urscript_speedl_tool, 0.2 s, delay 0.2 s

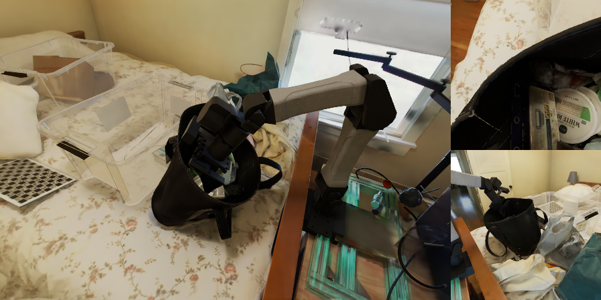R -12 462 424, -54 84 -3, 10 9 99, 74. Camera 677, 4 63 77, 100 -6 0

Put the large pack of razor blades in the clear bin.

speedl(in_tool([0.004, 0.001, -0.001, 0.00, 0.01, 0.02]), a=5)
rq_move(0)
